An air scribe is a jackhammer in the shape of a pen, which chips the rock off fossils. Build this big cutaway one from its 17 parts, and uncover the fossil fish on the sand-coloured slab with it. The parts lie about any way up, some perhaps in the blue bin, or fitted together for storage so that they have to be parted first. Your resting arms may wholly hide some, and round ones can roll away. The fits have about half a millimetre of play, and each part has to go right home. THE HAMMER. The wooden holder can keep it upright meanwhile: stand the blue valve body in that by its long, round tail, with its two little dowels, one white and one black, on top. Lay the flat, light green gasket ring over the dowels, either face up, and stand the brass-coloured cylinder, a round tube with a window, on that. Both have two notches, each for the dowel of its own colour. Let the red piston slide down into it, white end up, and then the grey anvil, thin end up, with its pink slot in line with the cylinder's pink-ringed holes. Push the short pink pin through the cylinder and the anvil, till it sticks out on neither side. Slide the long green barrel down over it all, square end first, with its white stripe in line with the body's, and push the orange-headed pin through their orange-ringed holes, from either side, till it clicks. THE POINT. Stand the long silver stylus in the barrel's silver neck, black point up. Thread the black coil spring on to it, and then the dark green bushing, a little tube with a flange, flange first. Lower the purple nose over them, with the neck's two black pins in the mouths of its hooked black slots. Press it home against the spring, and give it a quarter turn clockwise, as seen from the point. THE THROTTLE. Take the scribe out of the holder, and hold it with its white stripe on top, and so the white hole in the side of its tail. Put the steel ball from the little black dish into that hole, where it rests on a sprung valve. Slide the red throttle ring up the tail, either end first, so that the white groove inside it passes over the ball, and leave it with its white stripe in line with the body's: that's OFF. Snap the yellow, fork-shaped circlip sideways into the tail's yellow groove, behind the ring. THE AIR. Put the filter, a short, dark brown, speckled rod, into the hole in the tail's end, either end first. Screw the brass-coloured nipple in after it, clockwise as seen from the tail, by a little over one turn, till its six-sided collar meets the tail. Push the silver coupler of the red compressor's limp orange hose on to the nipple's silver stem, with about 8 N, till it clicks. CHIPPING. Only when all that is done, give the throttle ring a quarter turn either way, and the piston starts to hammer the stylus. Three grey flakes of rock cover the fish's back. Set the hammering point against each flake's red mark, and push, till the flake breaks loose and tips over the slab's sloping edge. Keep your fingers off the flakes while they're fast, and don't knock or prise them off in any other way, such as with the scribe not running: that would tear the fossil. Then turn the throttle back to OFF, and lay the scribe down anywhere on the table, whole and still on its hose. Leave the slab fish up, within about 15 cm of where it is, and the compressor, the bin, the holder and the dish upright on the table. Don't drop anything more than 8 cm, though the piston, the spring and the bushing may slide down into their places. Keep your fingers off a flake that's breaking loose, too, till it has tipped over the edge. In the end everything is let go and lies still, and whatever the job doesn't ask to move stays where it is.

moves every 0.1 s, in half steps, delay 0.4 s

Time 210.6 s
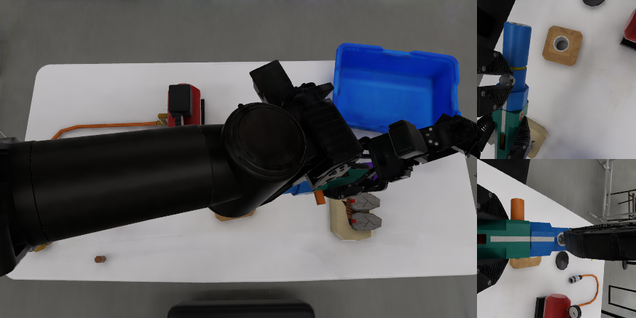C575 R535664282422561484480500598046e591570237 L519647279502600500590498544013e443558244

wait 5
L500490500
L500482500
L494454498502498498500
L486432497504494494500
L459432493509480479540
L435448484512468467540
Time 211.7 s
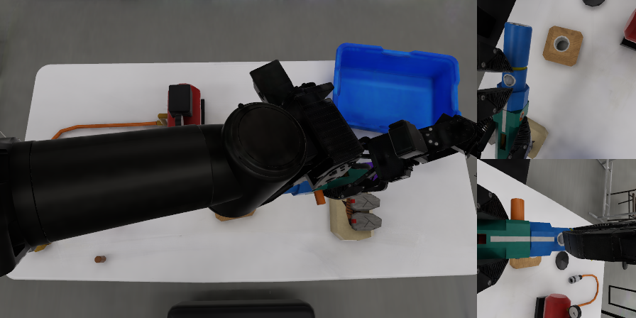C575 R535664282422561484480500598046e591570237 L519646279502600500590498544019e442557244

L408462474513460461540
L404470466513458459528
L395478463509456457517
L395482463509454455508
L393490465507452453500
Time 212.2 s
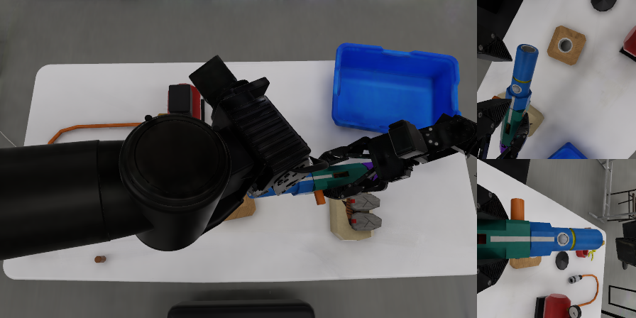C575 R535664282422561484480500598046e591570237 L509633277520598509577479560053e421551237

L395496465503452454500
L391508465499450454500e396594324
L388516467497448454500
L390526469493446454500
L392534473491444454500
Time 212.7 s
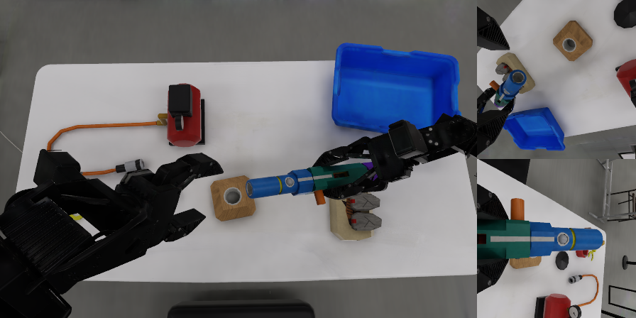C575 R535664282422561484480500598046e591570237 L482628270549580533530448580075e381563209

L400548475487444457500
L406554480485442461500
L415564484484440465500
L423570485482440467500
L435576488480440471500
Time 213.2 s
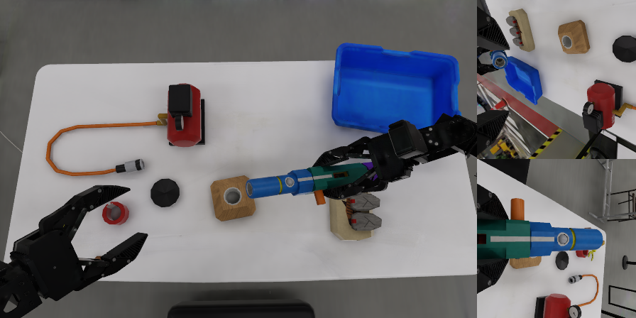C575 R535664282422561484480500598046e591570237 L454633264556560558467452581075e369589162

L443578494480438473500
L458576499482440477500
L466576502485440481500e505542520
L478574505487440483500e504550536
L484576505485438485500
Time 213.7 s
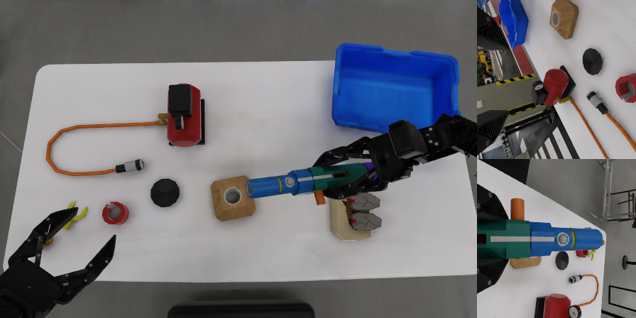C575 R535664282422561484480500598046e591570237 L431652261531556577414482547075e378602139

L493574509487438485500
L501570514491440487500
L509540509495466490500
L516510507500494494500
L502498504
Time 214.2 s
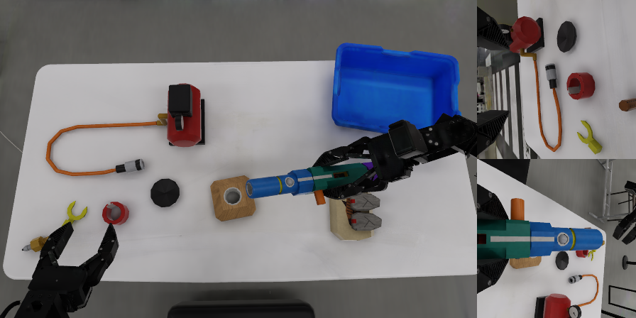C575 R535664282422561484480500598046e591570237 L422669262495563577400496496075e382614143

hold
hold
L496528506496472498500
L495558512494444494500
L513568517495436492500
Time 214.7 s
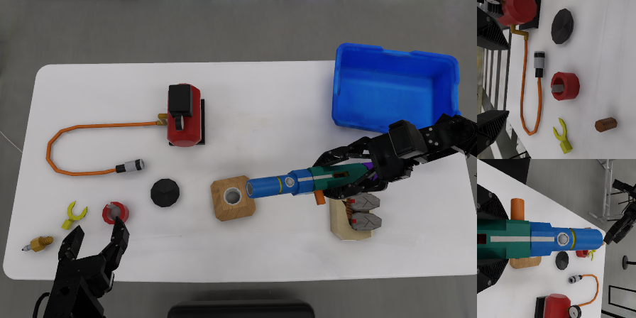C575 R535664282422561484480500598046e591570237 L423676263482566573403501476075e391629149

L513566517496434494500
L519564519496434494500
L517562519498434498500
L517548517498452498500
L515536513498468498500e540512554
L503514508500484500500e504502534
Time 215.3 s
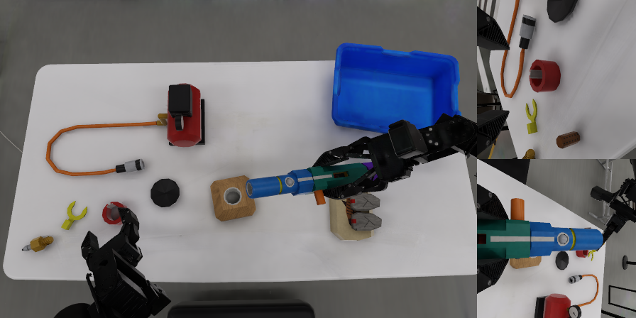C575 R535664282422561484480500598046e591570237 L421691265450570551428500430075e414647157

L502502506
hold
hold
L494510504
L487518509500502500500
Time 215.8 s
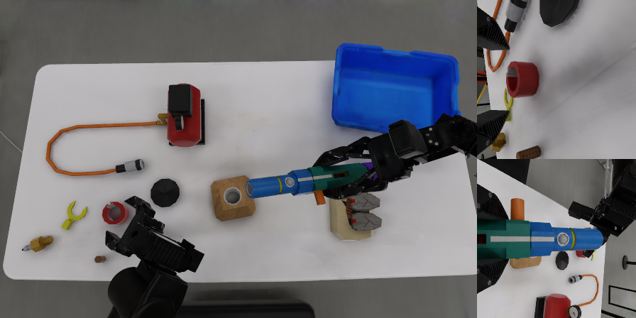C575 R535664282422561484480500598046e591570237 L423700268437571532455500411075e432654169

L477526512500504500500
L473528514e463494510
L475526510500502500500e461494513
L483518511
L488516507500504500500
L490514507
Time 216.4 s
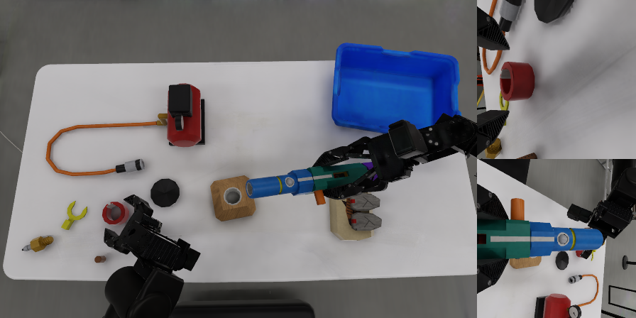C575 R535664282422561484480500598046e591570237 L420704269438571533453500412075e430653169

L488512505
L490512505e481496509
L488510507e477494512
L490508507
L494508506
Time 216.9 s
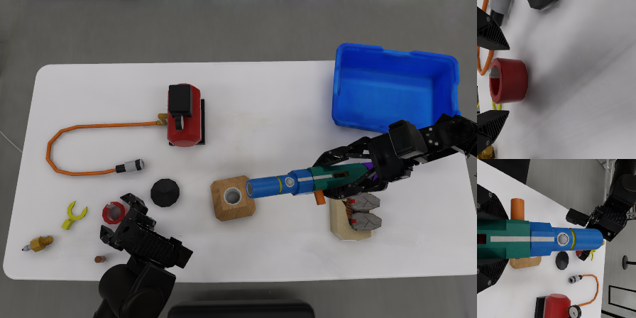C575 R535664282422561484480500598046e591570237 L417708271439571534451500413075e425652171

L496504504500502500470
L498500502500502500470
L500500502500500500477
L502500500500500500490
L500500500500500500490
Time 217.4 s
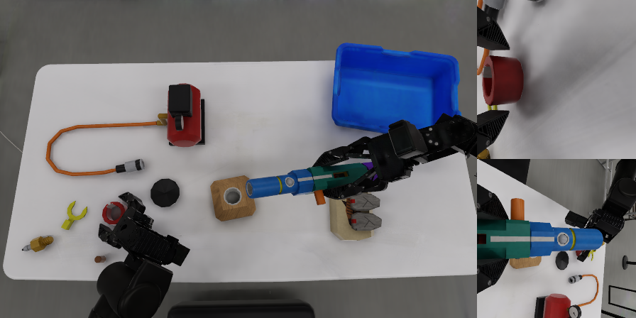C575 R535664282422561484480500598046e591570237 L414711272439571534451500413068e422652173

L500500500500500500490
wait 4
L500494500
L500486500
L506468500504504498490
L512454501508508497490
L544438503521526491490
L574428503533544486490
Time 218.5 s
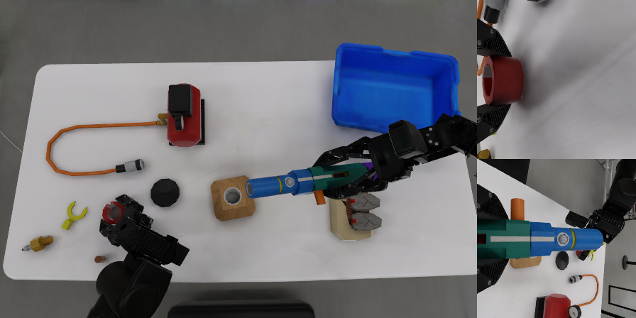C575 R535664282422561484480500598046e591570237 L415710273439571535451500413056e421651172

L594428496539552481490
L600428497541556481490
L594432494539554483490
L590436494537552484490
L592432496539554481490
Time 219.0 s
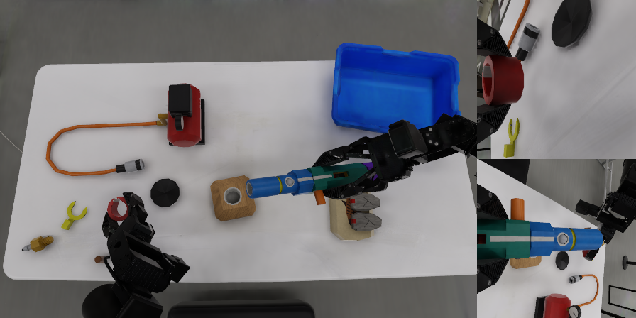C575 R535664282422561484480500598046e591570237 L426695275456566561432521429056e413647163

L596428496543556481490
L592432496541552483490
L586442496537550486490
L588434500541552483490
L592428504543554481490
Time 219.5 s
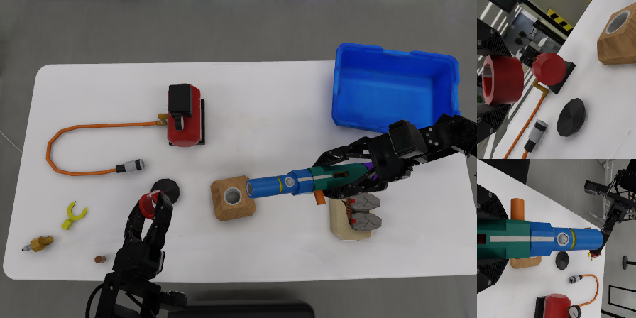C575 R535664282422561484480500598046e591570237 L453674276507537592416553485056e398637151

L594426504543556481490
L595424506545554481490
L583436511539546483490
L573450511531538486490
L549470511518522493490
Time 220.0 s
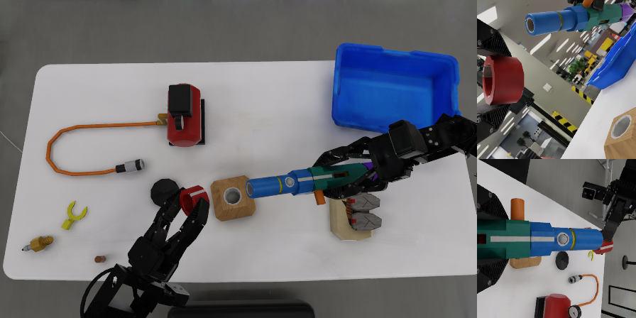C575 R535664282422561484480500598046e591570237 L478655275557496582435559548056e395635156

L531488510508510497490
L514498503
L506500502
hold
hold
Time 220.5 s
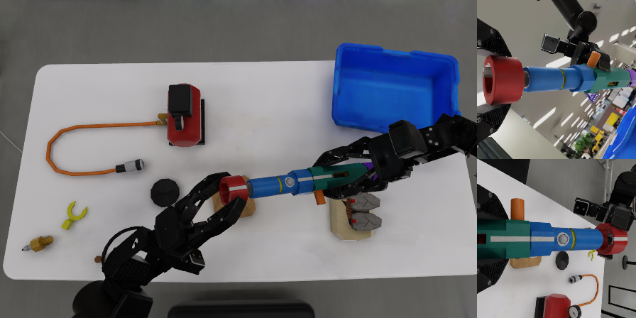C575 R535664282422561484480500598046e591570237 L497643276578469554464548580056e402643171

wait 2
L502500500
L504502502502500498490
L508504503
L510506503
L508502503
L508502501
L508502501
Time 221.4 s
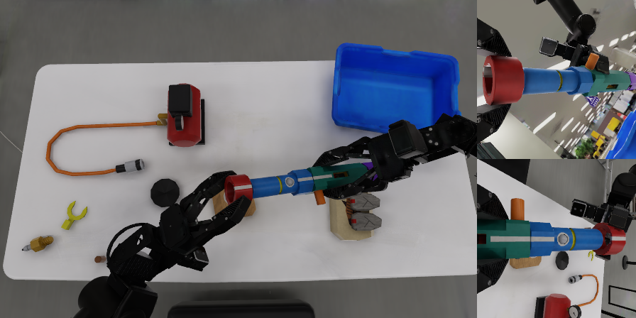C575 R535664282422561484480500598046e591570237 L499643276579468552465547581056e404644173

L508504503
L506502504
L506502502
hold
hold
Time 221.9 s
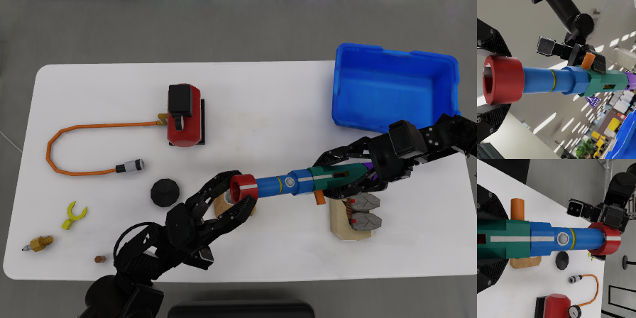C575 R535664282422561484480500598046e591570237 L501644277579467552465547581056e406645173

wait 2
L506502504
L514504503
L526508506
L535512508
L539514507
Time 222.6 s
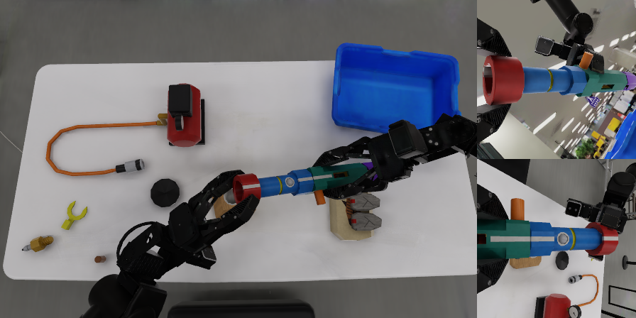C575 R535664282422561484480500598046e591570237 L502644277579467552465547581056e408646174

L537514508
L537514508
L535512508
L524508504
L518506503
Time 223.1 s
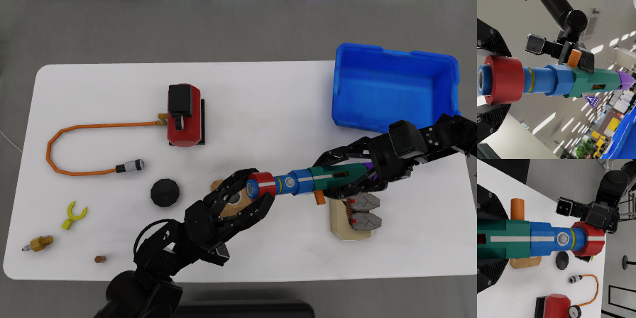C575 R535664282422561484480500598046e591570237 L510647279579467552465547581056e414649176

L518506503
L518506503
L514506503
L514504503
L514504503
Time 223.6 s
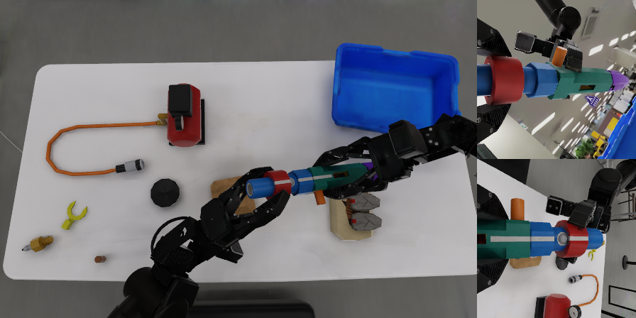C575 R535664282422561484480500598046e591570237 L517650280579467553465547581056e420651178

L512504501
L508502499
L506500500
L504500500e495498510
Le495498510
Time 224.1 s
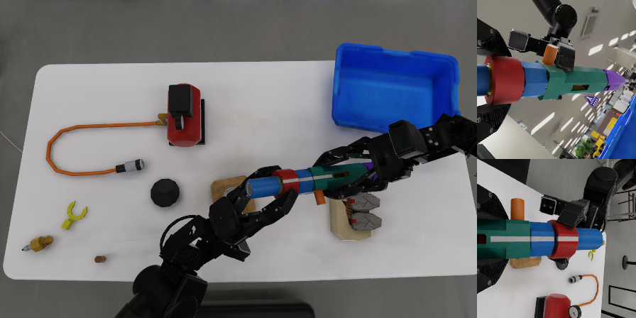C575 R535664282422561484480500598046e591570237 L520651281579468553465547581056e423651180

hold
hold
hold
hold
hold
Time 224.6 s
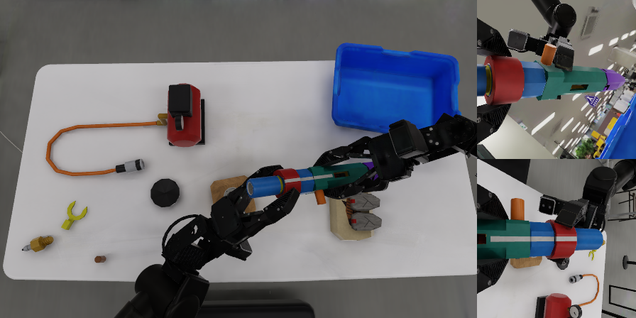C575 R536664282422561484480500598046e591570237 L521652281579467553465547581056e423651181

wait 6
L502500498500502498514
L502500498500502498513
L500500500500500500510
L496502504
L496502502
hold
hold
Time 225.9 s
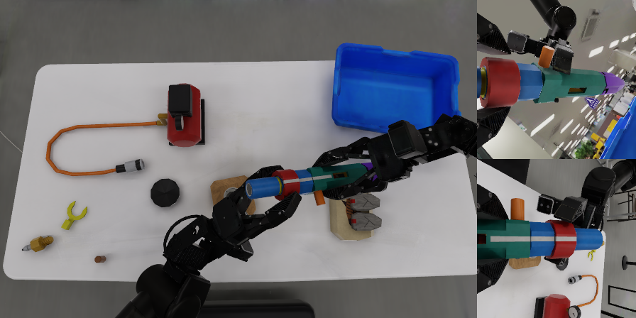C575 R535664281422561484480500598046e591570237 L522651281579467552466547581067e423651181

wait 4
L492502497
L485506491
L466518476500500502500
L450526465498500504500
L425544459493500516465
L411554454490500527465
L407554458488498533473
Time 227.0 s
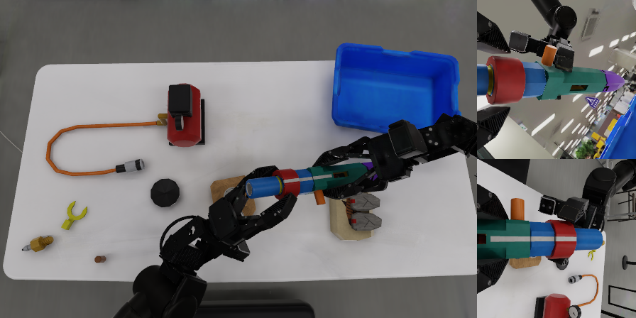C575 R535664282422561484480500598046e591570237 L519652280579467552466547582067e420650180

L415550461486498533490
L413548462484498535500
L407550462482498537500
L405546464480496535500
L408542468480494535500
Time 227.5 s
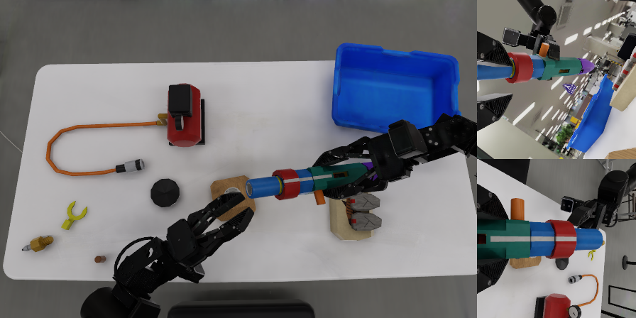C575 R535664282422561484480500598046e591570237 L498664270583487554456544578034e400641171

L408540470478494536500
L402540470476492538500
L402536474474492536500
L404534476472492534500
L395532483468492538500
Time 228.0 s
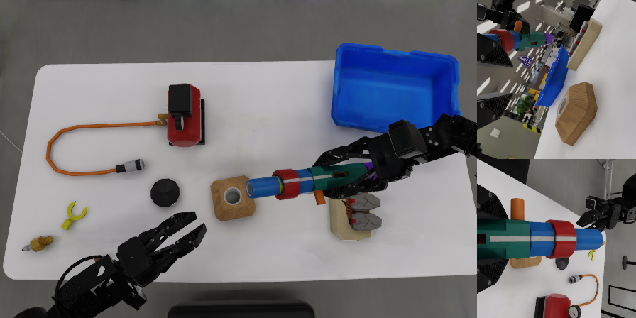C575 R535664282422561484480500598046e591570237 L471677262577528557436539567032e377615169

L385532484463492541500
L391524493466492536500
L400518499468494532500
L406514506472494530500
L411510516476496528500e503494518
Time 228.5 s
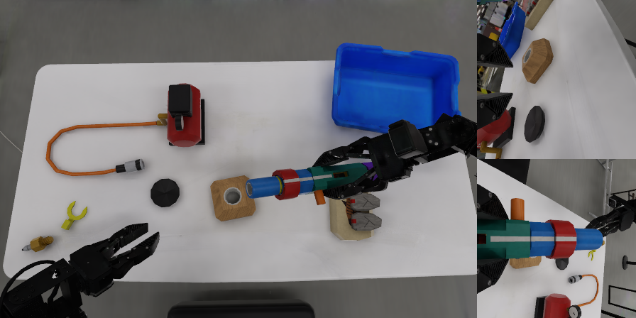C575 R535664282422561484480500598046e591570237 L445686258559562552421532552032e368589177

L421510515476498524500e506498534
L425512513477498524500
L413520516474502528500
L397528515468506534500
L395532517470508534500
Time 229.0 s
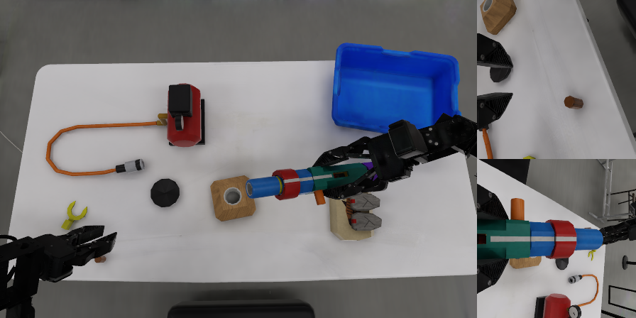C575 R535664282422561484480500598046e591570237 L420690257535588532411521540032e369575187

L401534515472510532500
L423528511480508525500
L443522510487508521500
L470514500493504511500
L490506497
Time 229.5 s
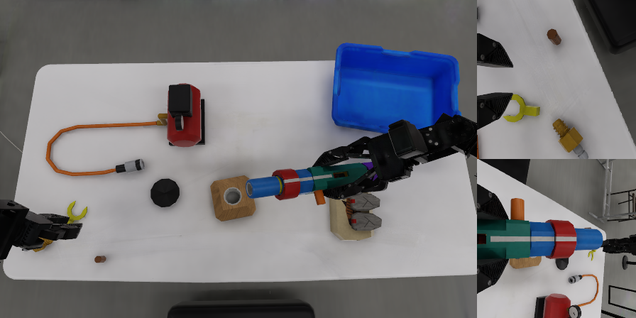C575 R535664282422561484480500598046e591570237 L397695262511599508408507540032e378566210

L498504494
L498504494
L498502494
L498502496
hold
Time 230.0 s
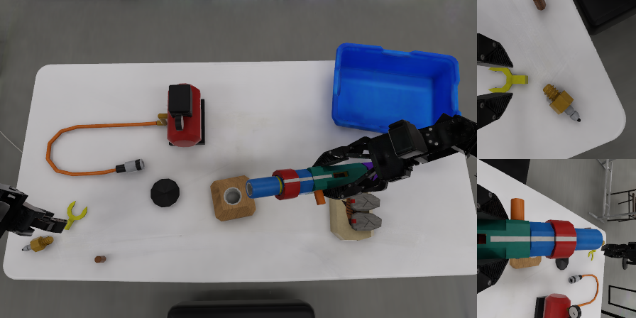C575 R535664282422561484480500598046e591570237 L387699264500600501410500543032e386566221

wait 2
L500510498
L500520498
L500530500
L500532502
L500530500
L502522500
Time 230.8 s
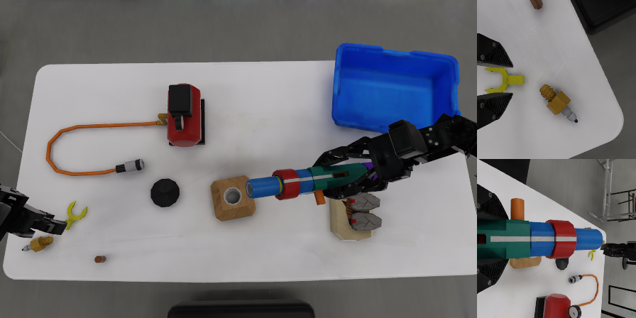C575 R535664282422561484480500598046e591570237 L387700263500600500410500543032e386567221

L502516502
L502514502
L504514502
L504516502
L502512504
